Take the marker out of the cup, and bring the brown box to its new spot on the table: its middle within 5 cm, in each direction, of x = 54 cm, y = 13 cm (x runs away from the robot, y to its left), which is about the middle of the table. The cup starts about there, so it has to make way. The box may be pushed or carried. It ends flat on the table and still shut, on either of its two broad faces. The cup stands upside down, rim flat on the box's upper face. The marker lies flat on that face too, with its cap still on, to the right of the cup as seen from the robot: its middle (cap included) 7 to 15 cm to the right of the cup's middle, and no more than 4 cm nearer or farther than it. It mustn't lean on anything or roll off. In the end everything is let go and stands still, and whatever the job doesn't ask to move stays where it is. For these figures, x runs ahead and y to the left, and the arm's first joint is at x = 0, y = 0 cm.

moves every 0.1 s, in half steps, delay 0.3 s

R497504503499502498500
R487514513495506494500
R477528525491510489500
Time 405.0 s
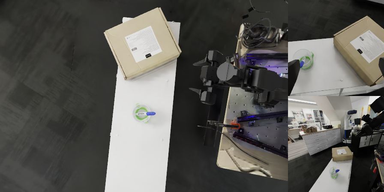C586 R546781285426566511515501599086

R467544541487516485500
R460562555480522480500
R457578567475526477500
R459592576474530475500
R463604583473532473500
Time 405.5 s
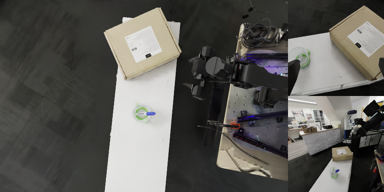C586 R540790293435575512526507596086

R471616590470536473500
R482626594468538472500
R493630592468540474500
R505630587469538476500
R516628578469538476500
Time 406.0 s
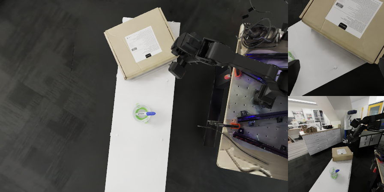C586 R533817313458590507557520580086

R521618569472534479500
R523604556477530482500
R525586542481526487500
R522564529485520489500
R514538517491512495500
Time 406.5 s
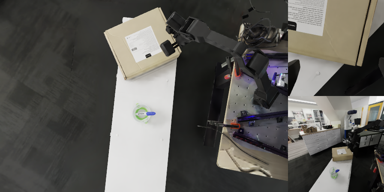C586 R538848331477597495582522552086

R502514506
hold
hold
hold
hold
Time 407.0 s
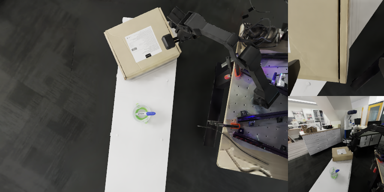C586 R541857335481598490588522543086

R498502501500500500460
R501508502499500498460
R500504500500500500460
R502506499500500500476
R502508499
R500510500
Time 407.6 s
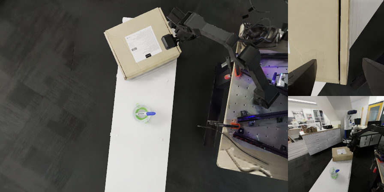C586 R541858335481598489588521543028

R500510500
R500510500
R500510500
R502510499
R502510499
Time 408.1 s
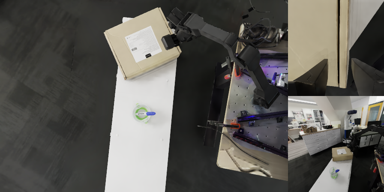C586 R541860335481598490588522543025

R500510500
R500510500
R500510500
R502510499
R500510500
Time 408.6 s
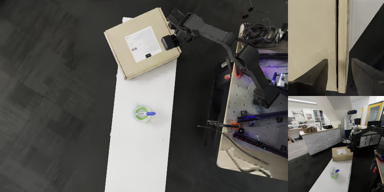C586 R541862335481598490588522543025

R500508500
R500508500
R500508500
R502508499
R500500500
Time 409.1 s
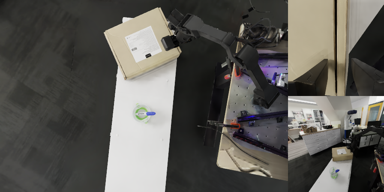C586 R541864335481598490588522543025

R500500500
hold
hold
hold
R500502500500500500474
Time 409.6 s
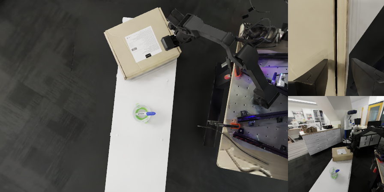C586 R541864335481598490588522542025

R500502500500500500475
R504502499502500499488
R502502499500500500492
R502504499499500498492
R500502500500500500492
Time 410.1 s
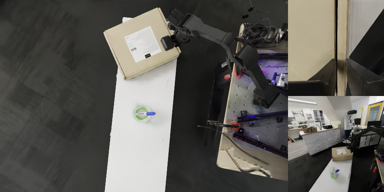C586 R540864335480597490588523543008

R503494500
R503486497
R502488493499502498492
R497492490500504500492
R496496480500508503492
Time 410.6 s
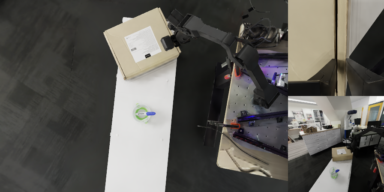C586 R541864335480597490588522543008

R495498473500512503492
R496496480498510501492
R495494481498510501492
R495496475501512502492
R495496475501512502492
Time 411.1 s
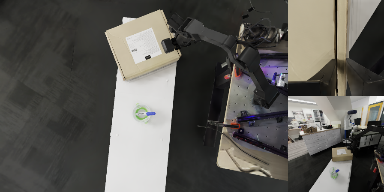C586 R541863330481598491591521536008

R494496477500512503492
R494494474500512503492
R494496477498512501492
R494496477500512500492
R492494475500512503492
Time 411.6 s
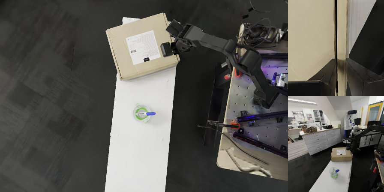C586 R540863324480598493594521528008

R495496478500512503492
R492496478500512503492
R492496475500512500492
R492496478498510501492
R492496478500510503492
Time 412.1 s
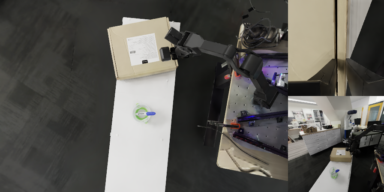C586 R539863318479598495596521518008

R493498480500512503492
R492496478501512502492
R493496485500506500492
R494496487500506500492
R493494488500508503492
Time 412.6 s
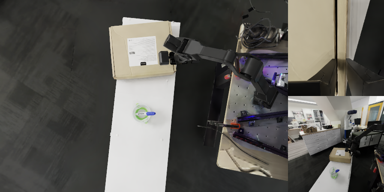C586 R537863312479598497597521509008

R496496485498508501492
R494496487498508501492
R494496490501506502492
R494498490501506502492
R495498491
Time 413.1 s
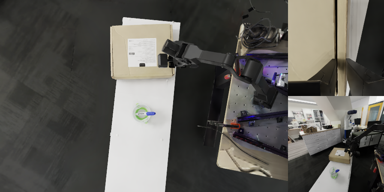C586 R536863309479598498598521504008

R495496491498504501492
R495494491498506501492
R495496491
R495496491500504503492
R495496491500504503492
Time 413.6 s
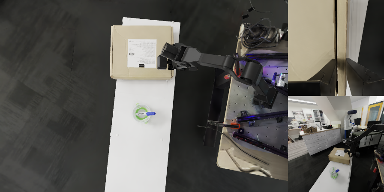C586 R536863306479598499598521500008

R495496494
R495496494500504500492
R495496494
R495496491498504501492
R495500494
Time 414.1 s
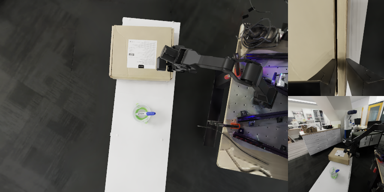C586 R535863304479598500598521497008

R499506498
hold
hold
R496496501
R496498501
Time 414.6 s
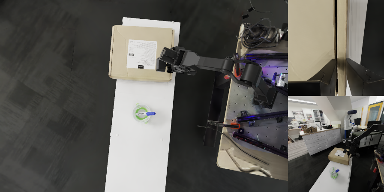C586 R535863303479598500598521495008

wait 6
R500500500500500500518
R500500500500500500518
R501500502500500500516
R503502497
hold
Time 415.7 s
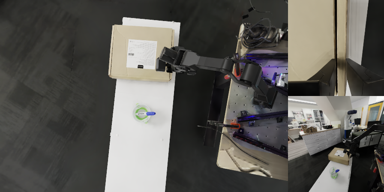C586 R534863304478598500598522495027

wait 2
R500494500500500500508
R500488500500502500508
R498474501501502502505
R498466501
R497470503
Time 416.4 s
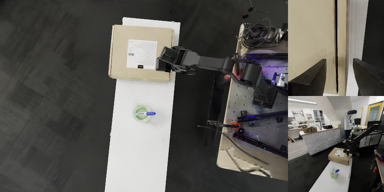C586 R534862304479598500598521495034

R497478503
R498490501
hold
hold
hold
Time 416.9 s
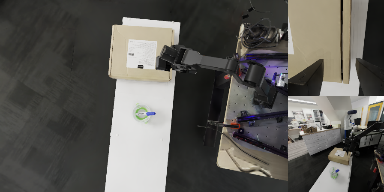C586 R534856304478598501597522494034

R495500494498496501500
R482496479498482501500
R467494455498464501500
R453492432498446501500
R448490413497434503500
R448488397497426503500
R450488388495422504500
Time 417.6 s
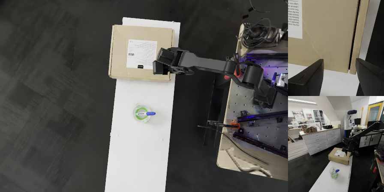C586 R528855296478597494596523515034

R456486383495422507500
R465486383494424508500
R474488391495432509500
R481490406495442509500
R489494428495456507500
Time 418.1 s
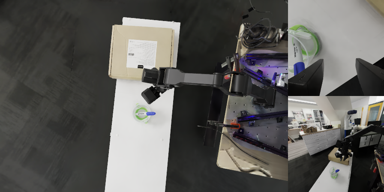C586 R517852269483595475566530569034

R495496457497472503500
R499500483498488501500
hold
hold
hold
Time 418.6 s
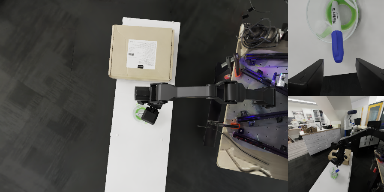C586 R514851255488593467538535585034

hold
R500504497
R499512496
R498518494501498502500
R496520493
R498520494
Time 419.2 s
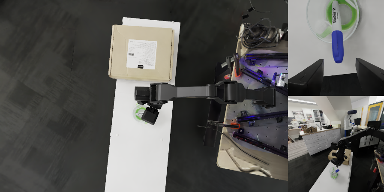C586 R514852254488593466538536585034

R499512496
R499512496
R497510497501498502500
R497514497
R499512496
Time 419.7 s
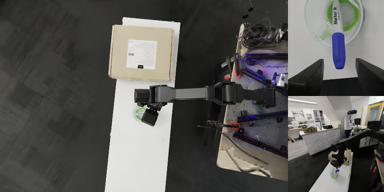C586 R514855253487593467537536586034

R499510496
R497510497
R497510497
R497508497
R499508498
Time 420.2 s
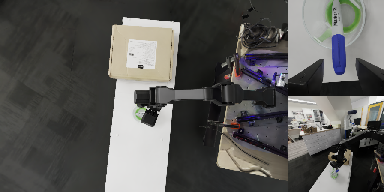C586 R513858252487594467536535586034

R499510498
R500512497
R500510497
R499510498
R499508498
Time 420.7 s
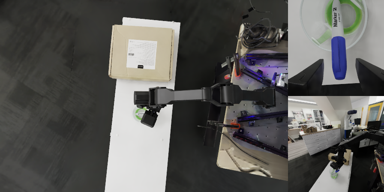C586 R513860251487594467536535586034

R497508497
R499508498
R499504498
hold
hold
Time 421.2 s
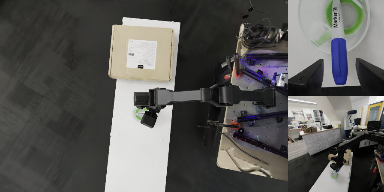C586 R513862251487594467536535586034

hold
R500502500500500500466
R500502503500500500466
R500500500500500500481
R502500499500500500487
R500500500500500500487
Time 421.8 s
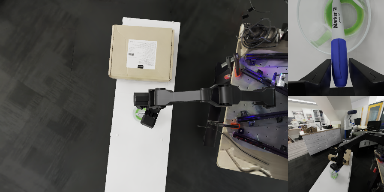C586 R513863250487594467536535586013

R500500500500500500487
R506488500
R508476501
R517446501
R526426499
R528416500
R530414501
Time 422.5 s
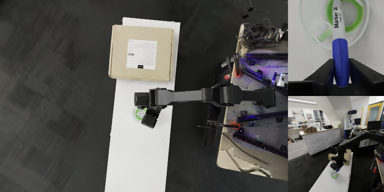C586 R515858251488594467536535586013

R528424502503496503490
R524432504506494508490
R515458503511490517490
R508476504516486526490
R505490506522484529490
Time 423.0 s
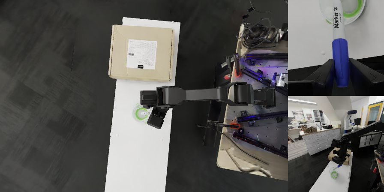C586 R521838251486594469534534588013

R504490507523484530490
R502490506523486530490
R504488505524486532490
R502488506523488530490
R502490506523488530490
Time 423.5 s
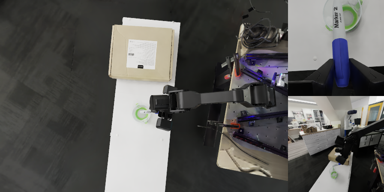C586 R522835253467593481514524596013

R501492504516490523490
R503494503513494515490
R501496502506498508490
hold
hold
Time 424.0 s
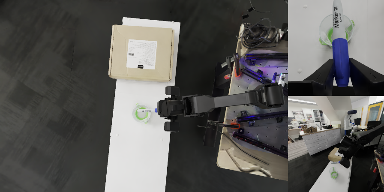C586 R522833254449586492501510600013

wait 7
R494506521500504500490
R479520575504518505490
R469542643506538510490
R476560705509554514490
R499566741512560514490
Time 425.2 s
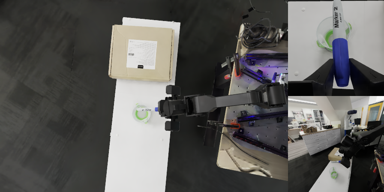C586 R521834260447584495505509600013

R528564745513562513490
R553558725513558513490
R560544677511548509490
R546526608507530505490
R519510541504512502490
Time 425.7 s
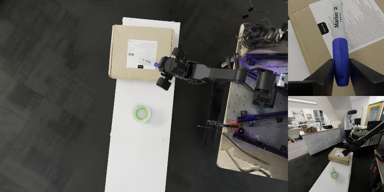C586 R523849316444576532552502586013

R504504507
hold
hold
hold
R500504500500500500509
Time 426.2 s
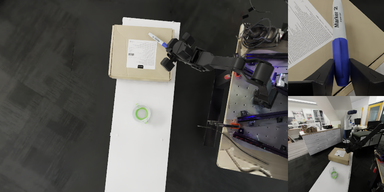C586 R529852329447574542562500578013

R500508500
R500510500
R500506500
R501506502
R501506502
R501508502
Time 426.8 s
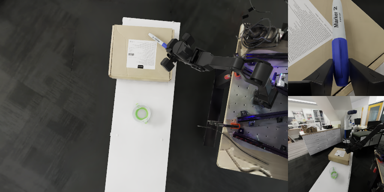C586 R529854329447574542562500578015

R500508500
R500510500
R500508500
R500508500
R501508502
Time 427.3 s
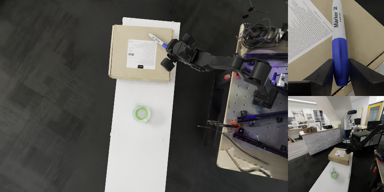C586 R529856329447574542562501578015

R503510500
R500508500
R500510497
R500508500
R501508502
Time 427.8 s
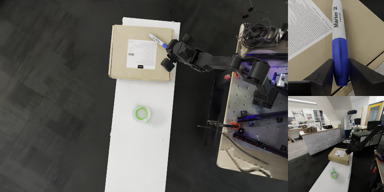C586 R530858329447574542562501578015

R501508502
R502512499
R502512499
R502510499
R502510499
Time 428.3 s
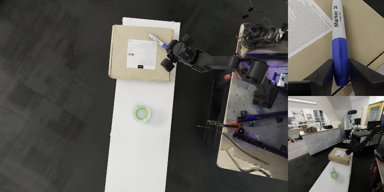C586 R530859329447573542562501578015

R502510499
R502510499
R501510502
R501508502
R502504499
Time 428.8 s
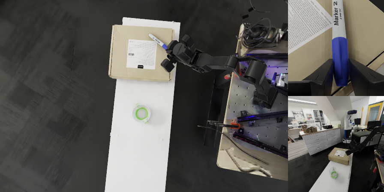C586 R530861329447573542562501578015

hold
hold
R502502499499500498514
R502502499499500498513
R500500500499500498507
R497496503
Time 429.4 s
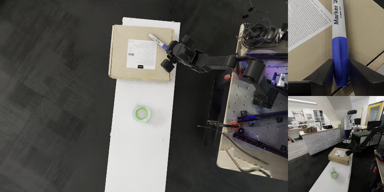C586 R530862329447574542562501578020

R497498500
hold
hold
R504490499500500500517
R505478496500500500517
